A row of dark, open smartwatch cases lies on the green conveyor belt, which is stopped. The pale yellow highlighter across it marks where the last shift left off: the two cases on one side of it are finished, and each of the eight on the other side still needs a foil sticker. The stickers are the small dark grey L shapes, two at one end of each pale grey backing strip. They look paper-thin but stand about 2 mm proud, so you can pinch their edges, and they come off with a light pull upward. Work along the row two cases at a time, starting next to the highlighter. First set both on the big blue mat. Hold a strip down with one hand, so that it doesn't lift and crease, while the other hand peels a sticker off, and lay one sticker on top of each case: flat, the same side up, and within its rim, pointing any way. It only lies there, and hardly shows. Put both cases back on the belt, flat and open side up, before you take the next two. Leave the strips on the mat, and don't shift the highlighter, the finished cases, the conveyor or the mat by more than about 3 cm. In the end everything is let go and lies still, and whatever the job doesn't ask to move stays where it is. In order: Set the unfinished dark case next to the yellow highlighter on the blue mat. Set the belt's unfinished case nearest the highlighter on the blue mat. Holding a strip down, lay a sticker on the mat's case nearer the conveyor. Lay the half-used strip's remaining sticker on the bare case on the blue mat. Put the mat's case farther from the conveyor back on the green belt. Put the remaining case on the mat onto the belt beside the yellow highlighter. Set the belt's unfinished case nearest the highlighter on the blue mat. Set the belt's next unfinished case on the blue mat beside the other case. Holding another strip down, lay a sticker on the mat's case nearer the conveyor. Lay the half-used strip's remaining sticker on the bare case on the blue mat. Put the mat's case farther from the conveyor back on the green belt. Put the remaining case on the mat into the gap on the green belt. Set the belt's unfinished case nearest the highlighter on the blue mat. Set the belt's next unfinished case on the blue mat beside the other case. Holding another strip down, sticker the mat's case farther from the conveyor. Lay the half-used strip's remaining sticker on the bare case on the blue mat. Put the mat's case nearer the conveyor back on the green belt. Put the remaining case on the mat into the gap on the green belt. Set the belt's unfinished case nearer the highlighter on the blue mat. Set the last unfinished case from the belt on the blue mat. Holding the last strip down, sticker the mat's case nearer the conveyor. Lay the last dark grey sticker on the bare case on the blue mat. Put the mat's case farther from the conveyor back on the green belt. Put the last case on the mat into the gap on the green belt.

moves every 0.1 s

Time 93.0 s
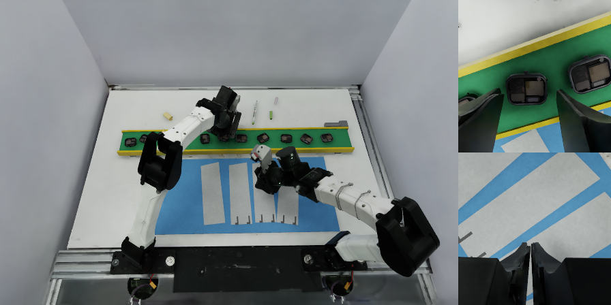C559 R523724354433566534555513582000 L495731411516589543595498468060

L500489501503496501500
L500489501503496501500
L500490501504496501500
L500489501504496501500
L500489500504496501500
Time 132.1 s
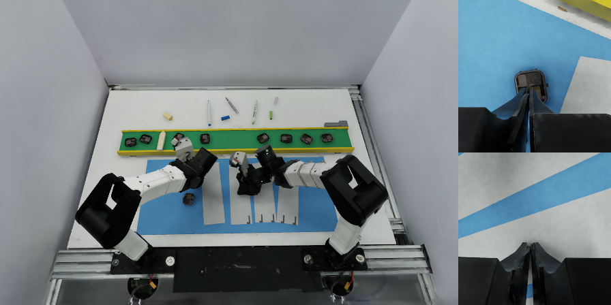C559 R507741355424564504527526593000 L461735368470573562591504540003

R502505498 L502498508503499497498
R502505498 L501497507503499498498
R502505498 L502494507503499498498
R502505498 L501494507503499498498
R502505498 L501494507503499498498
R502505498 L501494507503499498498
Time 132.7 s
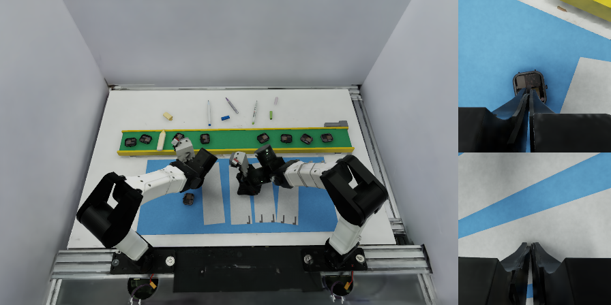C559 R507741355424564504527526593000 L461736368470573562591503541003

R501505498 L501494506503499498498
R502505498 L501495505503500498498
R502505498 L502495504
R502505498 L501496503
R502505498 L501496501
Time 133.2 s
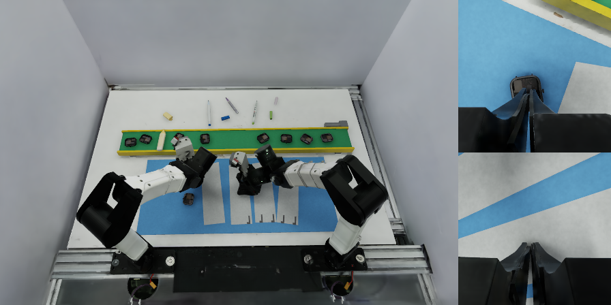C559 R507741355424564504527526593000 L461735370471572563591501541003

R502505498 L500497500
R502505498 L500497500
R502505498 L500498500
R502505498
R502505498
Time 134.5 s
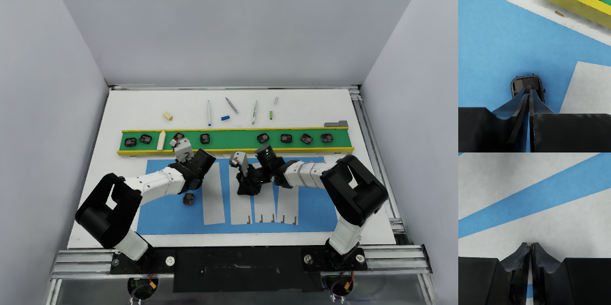C559 R507741355424564504527526593000 L461736369471571564591500541003

R502505498 L500512501
R502505498 L500511500
R502505498 L500510500
R502505498 L500508499
R502505498 L500508499498499502498
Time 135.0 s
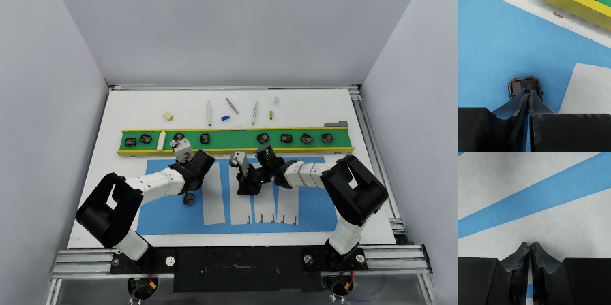C559 R507741355424564504527526593000 L461737370472570565591498541003

R502505498 L499508498497499502498
R502505498 L499508499497499502498
R502505498 L500505499
R502505498
R502505498
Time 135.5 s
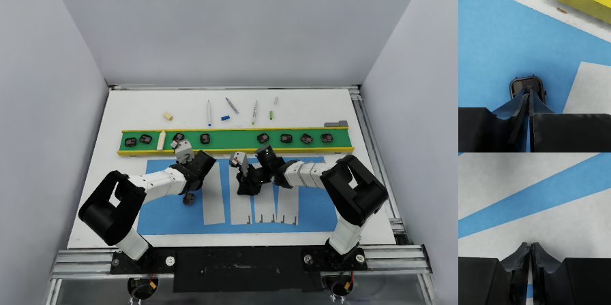C559 R507741355424564504527526593000 L461739369471571564591501541003

R502505498
R502505499
R502505498
R502505498
R502505498
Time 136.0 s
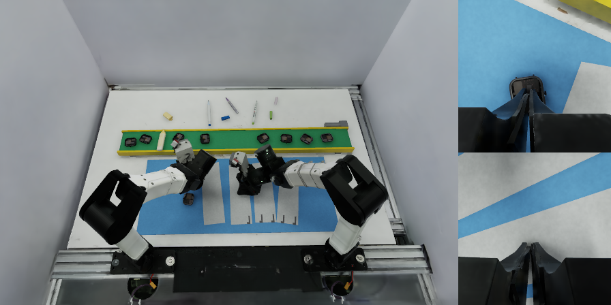C559 R507741355424564504527526593000 L461739369470572563591501542003

R502505498 L500500500501500500514
R502505498 L500500500501500500514
R502505498 L500500501501500500512
R502505498
R502505498
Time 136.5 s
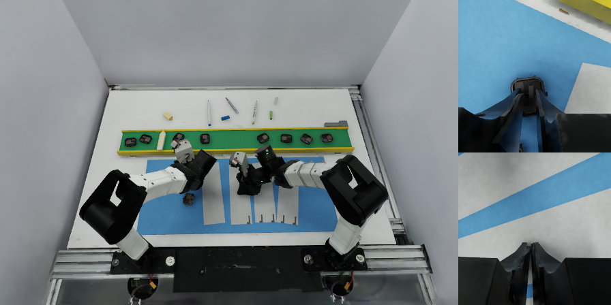C559 R507741355424564504527526593000 L461739369469571563591502542015

R502505498
R502505498
R502505498 L501496500
R502505498 L501491500
R502505498 L500478500
R502505498 L500465500
R502505498 L506462494500502499500
R502505498 L512465487501504499500
R502505498 L519479473499506500500
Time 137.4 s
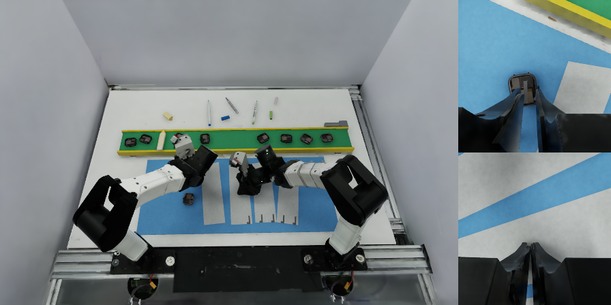C559 R507741355424564504527526593000 L464731369472571565592500540015

R502505499 L523490463498507501500
R502505499 L525493461499506501500
R502505498 L514492473
R502505499 L512491475502501501500
R502505498 L514490475502502501500
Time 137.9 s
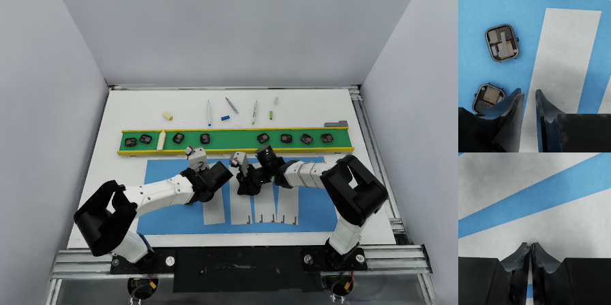C559 R507741355424564504527526593000 L474732356479573565595501530015

R502505498 L521489471503504502500
R502505498 L519488475503503501500
R502505499 L521488479503502501500
R502505499 L521491480502502502500
R502505498 L525494477502504503500
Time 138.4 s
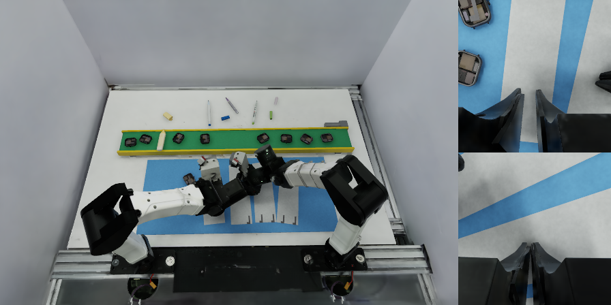C559 R507741355424564504527526593000 L486730346486573567598499522015

R502505498 L519494481502503503500
R502505498 L520493483502503503500
R502505499 L523492485502503503500
R502505498 L530492483503505503500
R502505498 L523493486503504503500
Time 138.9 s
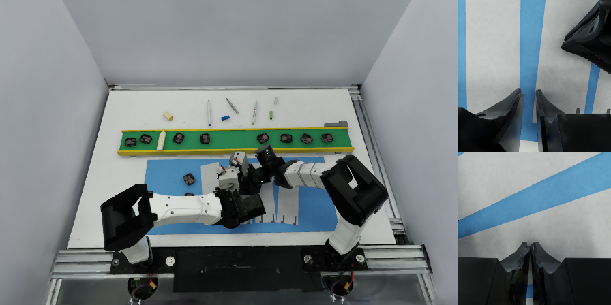C559 R507741355424564504527526593000 L500731338492573568599498513015

R502505498 L522493487503504504500
R502505499 L523493490503504504500
R502505499 L529492489503505504500
R502505498 L523493490503504503500
R502505498 L517497492503504503500
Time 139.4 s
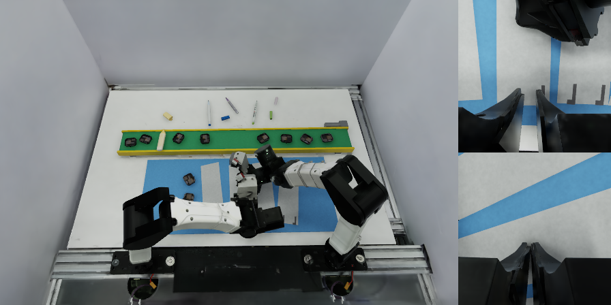C559 R507741355424564504527526593000 L512731333497573568600498507015

R502505498 L511500496503502504500
R502505498 L511502497503503504500
R502505498 L511500498503502503500
R502505499 L505500499503502502500
R502505498 L502500501503501502500
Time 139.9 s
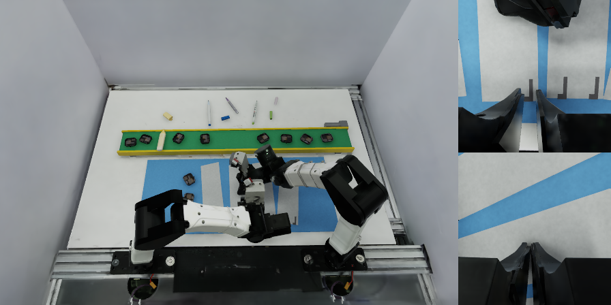C559 R507741355424564504527526593000 L517735331498573568600500503015

R502505498 L500501502503500501500
R502505498 L500504502503500502500
R502505498 L499504502503500502500
R502505499 L498502502503500502500
R502505498 L497502502503500501500
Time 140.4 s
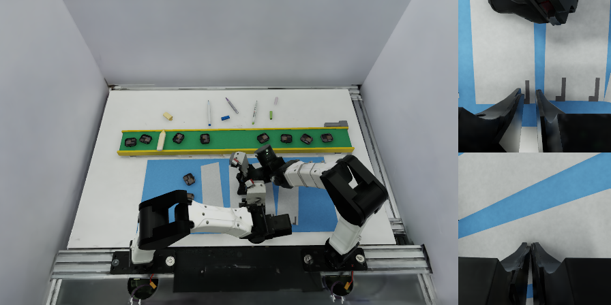C559 R507741355424564504527526593000 L518737331498573568600500503015

R502505498 L497502502503500501500
R502505498 L495501502503500502500
R502505498 L493501502503500503500
R502505499 L492501501503500504500
R502505498 L491501501503500504500
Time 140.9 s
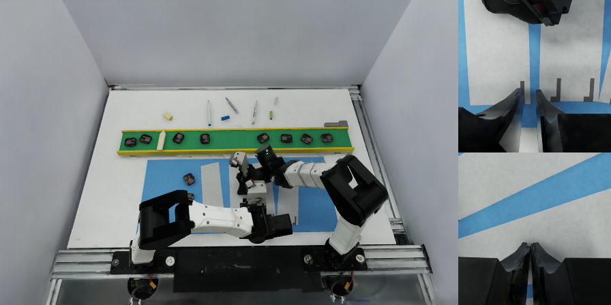C559 R507741355424564504527526593000 L519737331499573568600498503015

R502505499 L491501502503500504500
R502505498 L492500502502500504500
R502505498 L493499502502500503500
R502505499 L495499501
R502505499 L496499500
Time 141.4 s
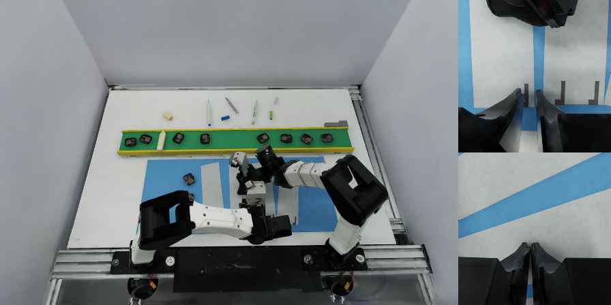C559 R507741355424564504527526593000 L518737332498571570600500503015

R502505499 L497500499
R502505499
R502505499
R502505499
R502505499
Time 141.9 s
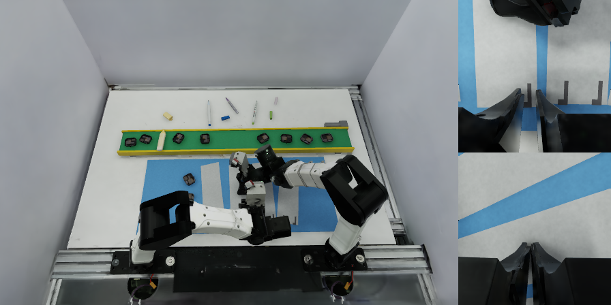C559 R507741355424564504527526593000 L517738331497571571600501503015

R502505499
R502505498
R502505498 L500501500
R502505499 L500503500
R502505499 L500506500
R502505499 L501508500
R502505499 L502507500
R502505499 L504507500
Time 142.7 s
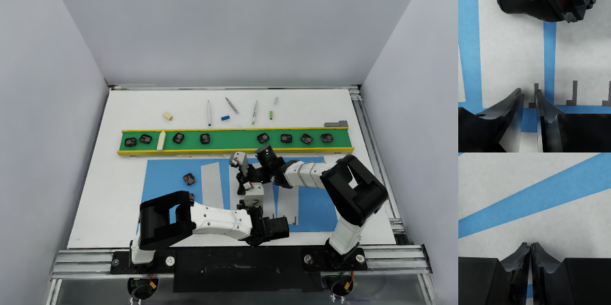C559 R507741355424564504527526593000 L515739331495571570600504503015

R502505499 L506507501
R502505499 L506507501
R502505498 L505505501
R502505499 L505504501
R502505499 L505502501
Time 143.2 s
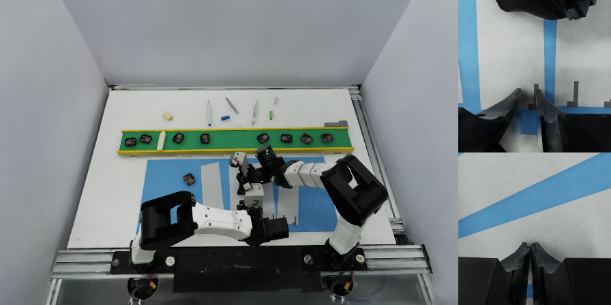C559 R507741355424564504527526593000 L515740331495571570600503503015

R502505499 L506502501
R502505499 L506502501
R502505499 L505502500
R502505499 L504501500
R502505499 L503500500
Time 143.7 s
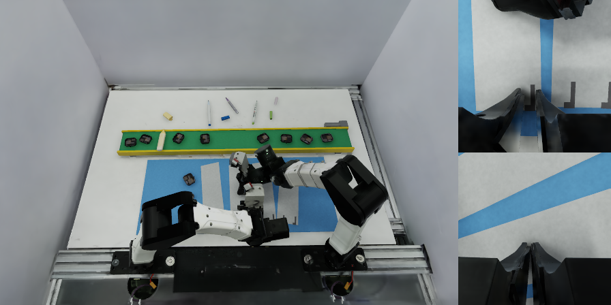C559 R507741355424564504527526593000 L516741331496571571600502503015

R502505499
R502505499
R502505499
R502505499
R502505499 L501503500
R502505498 L501507500
R502505499 L500507500
R502505499 L501506500
R502505499 L500506500499500499485
R502505499 L500506500499500499485
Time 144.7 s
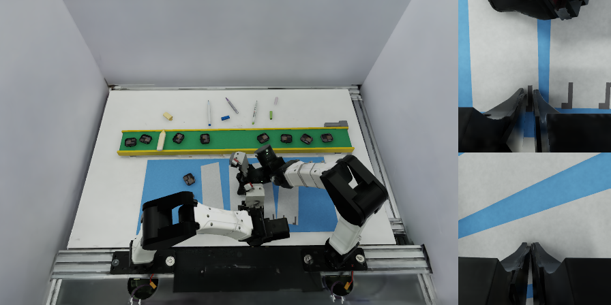C559 R507741355424564504527526593000 L517741331497570571600501503006

R502505499 L499506499499500500491
R502505499 L498506499
R502505499 L498506499
R502505499 L498506499
R502505499 L498503499
R502505499 L498501498
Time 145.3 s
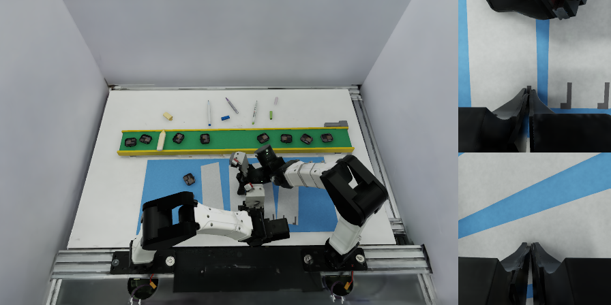C559 R507741355424564504527526593000 L517741331497570571600501503003

R502505499 L498498498
R502505499 L498495498
R502505499 L498489498
R502505499 L499483498
R502505499 L498466498
R502505499 L498449499
R502505499 L487441503
R502505499 L477438507
R502505499 L463450512
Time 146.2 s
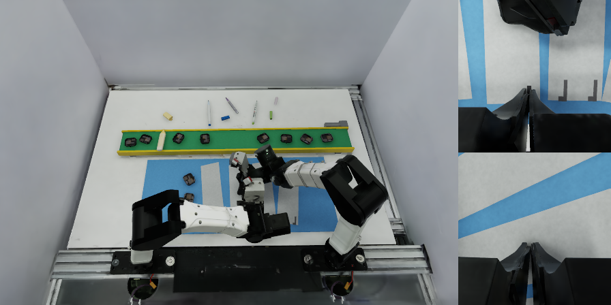C559 R507741355424564504527526593000 L515730332498570571600499503003

R502505499 L453467516
R502505499 L447483515498501503498
R502505499 L450490514498502503498
R502505499 L457489515
R502505499 L461487515500503498498
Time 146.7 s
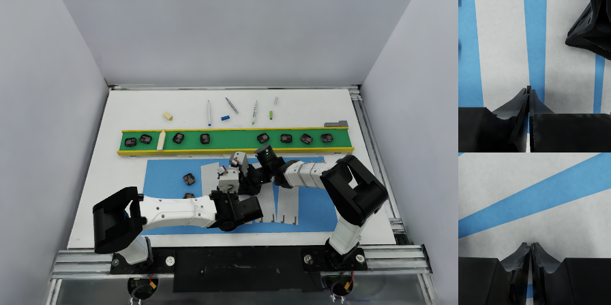C559 R507741355424564504527526593000 L494727338493571570600504506003

R502505499 L476486511500503497498
R502505499 L477488512500503497498
R502505499 L475490513500503497498
R502505499 L464493515500503497498
R502505499 L474490511500503497498
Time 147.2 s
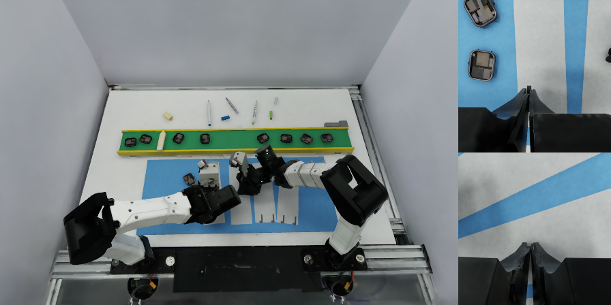C559 R507741355424564504527526593000 L482727342492572569600504507003

R502505499 L477489512501504496498
R502505499 L477492513500505497498
R502505499 L469496514500504498498
R502505499 L478493511500504498498
R502505499 L488496509501505497498
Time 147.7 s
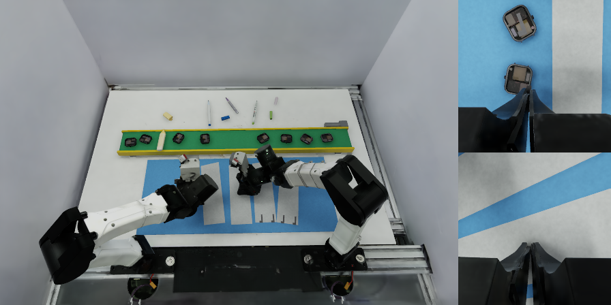C559 R507741355424564504527526593000 L468727347492572569600503508003

R502505499 L493501508501506497498
R502505499 L490505507501505497498
R502505499 L494499507502504497498
R502505499 L503497506503504496498
R502505499 L508497506503504495498
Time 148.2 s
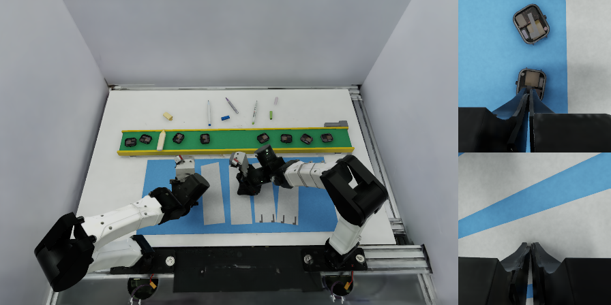C559 R507741355424564504527526593000 L463731348493573568600504506003

R502505499 L507501505502503496498
R502505499 L506502504502502496498
R502505499 L506502504502502496498
R502505499 L505500504502502496498
R502505499 L505500504501502497498
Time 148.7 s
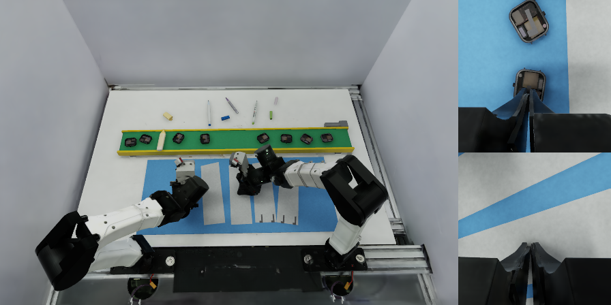C559 R507741355424564504527526593000 L463735348495572569600503505003

R502505499 L506500505501501497498
R502505499 L506498504501501497498
R502505499 L505497503501501497498
R502505499 L505494503502501497498
R502505499 L505493504502501497498
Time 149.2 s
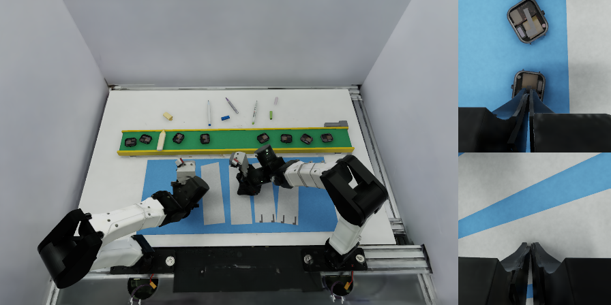C559 R507741355424564504527526593000 L463736348494572569600503504003

R502505499 L505493503502501497498
R502505499 L505494503502501497498
R502505499 L504494503501501497498
R502505499 L504494502501501497498
R502505499 L503495502
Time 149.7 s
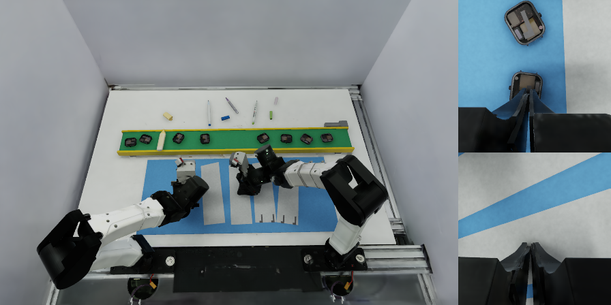C559 R507741355424564504527526593000 L464735349496572569600501504003

R502505499 L502496502
R502505499 L501498501
R502505499
R502505499
R502505499 L501498501
R502505499
R502505499
R502505499
R502505499
R502505499
R502505499
R502505499
R502505499 L499501502
R502505499 L498504503
R502505499 L498507503500499500498
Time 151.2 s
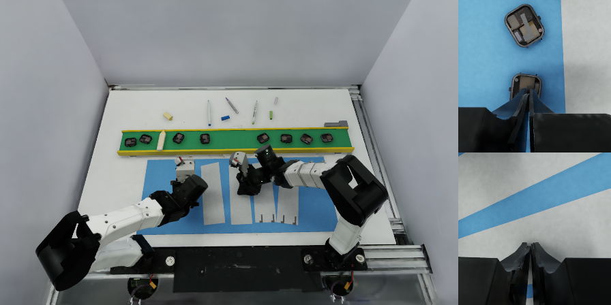C559 R507741355424564504527526593000 L464735350497572570600500504003

R502505499 L499510502
R502505499 L498513500
R502505499 L497516498
R502505499 L496517497
R502505499 L495517495498500503498
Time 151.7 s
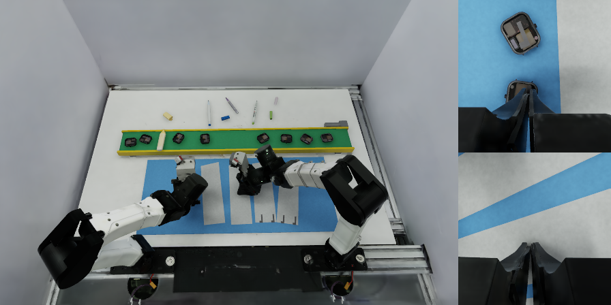C559 R507741355424564504527526593000 L465735351498570571600498505003

R502505499 L494516494498500503498
R502505499 L494514494498500503498
R502505499 L494513494498500503498
R502505499 L494512494498500503498
R502505499 L493512494498500503498
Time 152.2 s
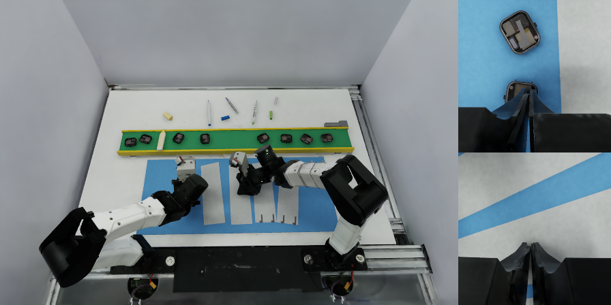C559 R507741355424564504527526593000 L465737351498571571600499505003

R502505499 L494511494498500503498
R502505499 L496506497
R502505499 L499502499
R502505499
R502505499
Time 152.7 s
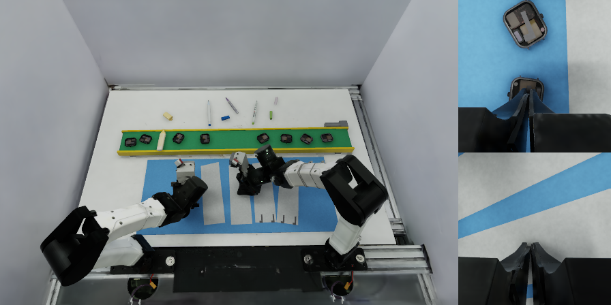C559 R507741355424564504527526593000 L463739350496572570600500505003

R502505499
R502505499
R502505499 L499500500500499500514
R502505499 L499500500500499500514
R502505499 L499500500500499500512
R502505499
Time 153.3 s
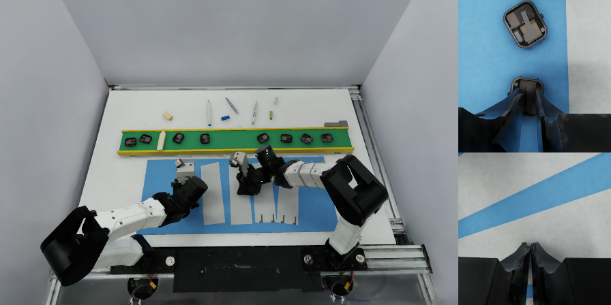C559 R507741355424564504527526593000 L463739350496572570600501505015

R502505499
R502505499
R502505499
R501501500 L499497500
R500498500 L500493500
R500483500 L500484500
R500469500 L500476500
R501455502500502499500 L501474500500502500511
R501441509503503501500 L503476502501504499511
R496437521508504505500 L502483500500505499508
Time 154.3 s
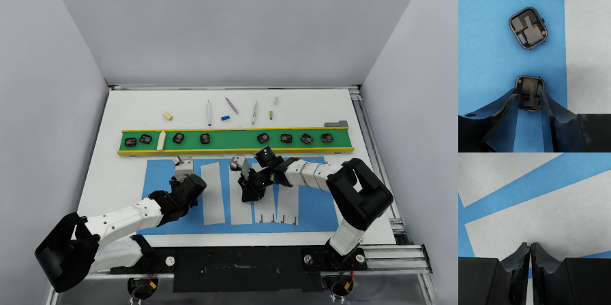C559 R511739347430572494528535589000 L463734350496571570600501505025

R496429538514509506500 L502490499499510500531
R494441540515509507500 L503491500499509500531
R501440546516513506500 L504493499499513499522
R499447545517512507500 L505496498499512499500
R508449555519518505514 L505500498499511499500
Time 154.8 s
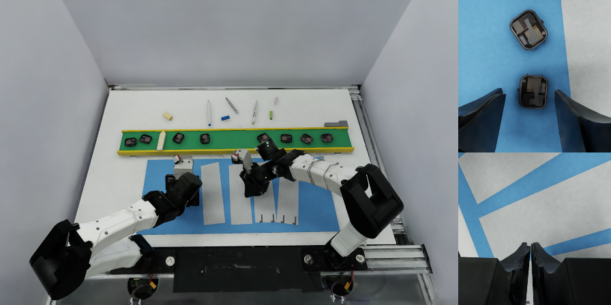C559 R514731349434575497534534588000 L462732350501571570600502497056

R514452564521522504510 L506504498499509498500
R510455560520519505509 L506504499499507498500
R503456554520515506500 L506501500500506497500
R505456557520516505514 L507501501500505497500
R512456564522520503514 L507504501500504497500
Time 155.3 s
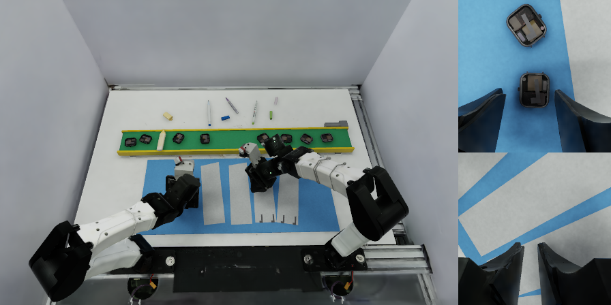C559 R521731355440580508549528582019 L462734349503572570600503493056

R509455563522518504511 L507503501500504497500
R504455556521515506500 L506502501500504497500
R496454548520510508500 L506500501500504497500
R503454555520514506515 L506500501500503497500
R513454565521520503515 L506501501500503498500
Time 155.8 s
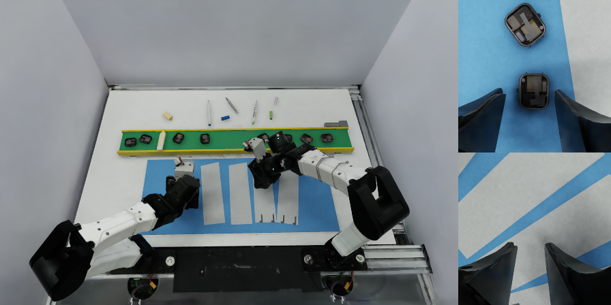C559 R525731359445582516558524578029 L462735349504572570600502493056

R512453564521519504510 L506501501500503498500
R506456557521515505500 L505501500499503498500
R499458547519510506500 L504501500499503498500
R507459554519514504515 L504500500499503499500
R516459564519519501515 L503500500
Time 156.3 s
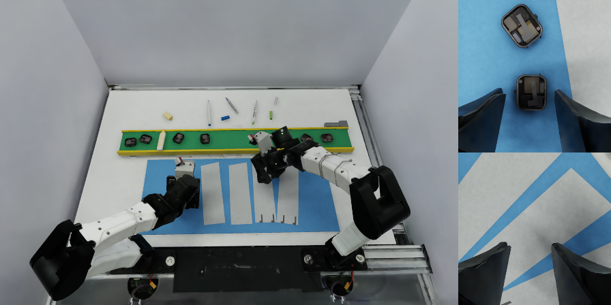C559 R530729366452584525569518570048 L463735349505572570600501491056

R514459563519518502511 L503500500
R509461556519515503500 L502500500
R513464556517516501500
R520463563517520499500
R518463562517519501500
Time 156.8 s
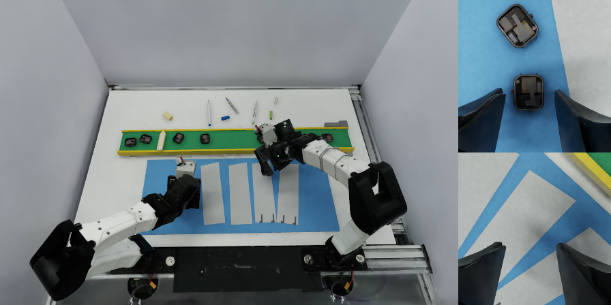C559 R535729373461587531578512562054 L463735349507572569599500489056

R514463556518516502500
R515463553517516502500
R516462557517517501500
R518462561517518500500
R517462558517516501500
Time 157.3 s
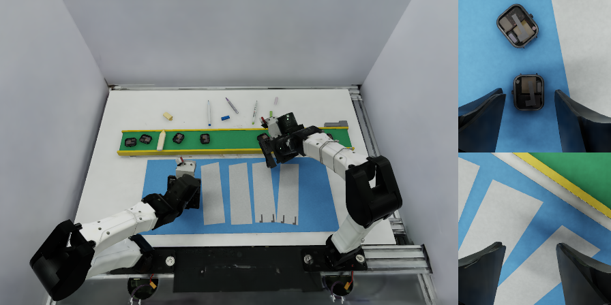C559 R542729381472589536587507550054 L463735349507572569599500489056

R515463553517515501500
R514463550517514502500
R513463550517513502500
R512463550517512502500
R511463550518512502500
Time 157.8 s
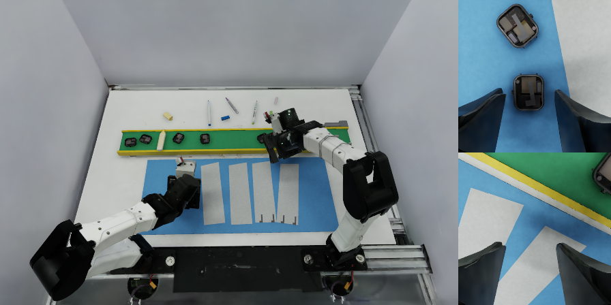C559 R545729385478590537590504542054 L463735349507572569599500489056

R511463549518511502500
R509463546518510503500
R509462546518510503500
R508462546518510503500
R507462545518509503500
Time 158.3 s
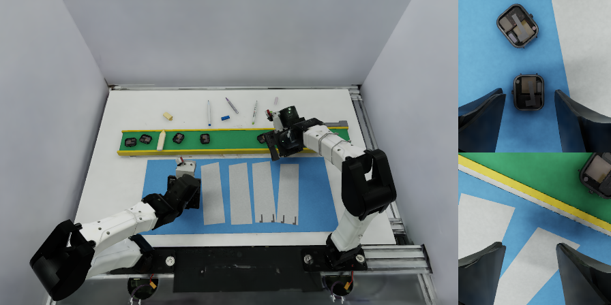C559 R547729386482591537592503539054 L463736349507572569599500489056

R506462544519508503500
R506463542519507504500
R505463542519507504500
R505463542519507504500
R505463542519507504500
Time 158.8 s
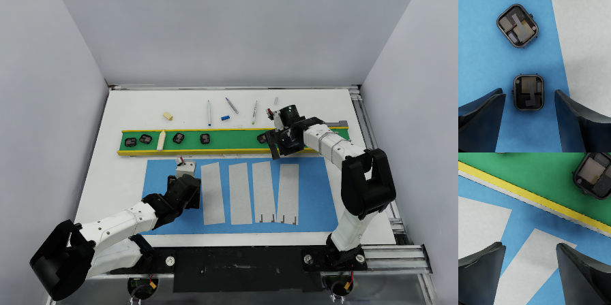C559 R548728388483591539593502537054 L463736349507572569599500489056

R503465540518506504500
R499470533516504504500
R496477522512501503500
R495484514509500503500
R496488508506499502500
